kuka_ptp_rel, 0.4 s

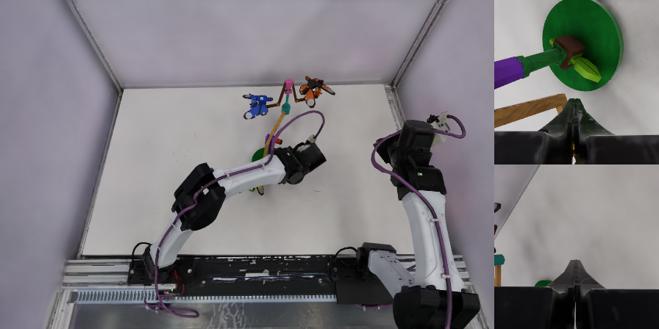R joints -7 55 55 -32 9 46, 307 -343 251, 81 -25 -52, -55 -63 -55, 0. L joints -61 127 104 -47 -38 0, 320 -47 88, 66 7 -75, -59 -58 -57, 0. Camera -150 17 968, 48 2 -88, -1 -100 -3

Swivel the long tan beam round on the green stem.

R: PTP_REL {A1 0.00, A2 0.12, A3 0.00, A4 0.00, A5 0.00, A6 0.00}
L: PTP_REL {A1 0.00, A2 0.07, A3 0.16, A4 -0.16, A5 0.05, A6 0.03}
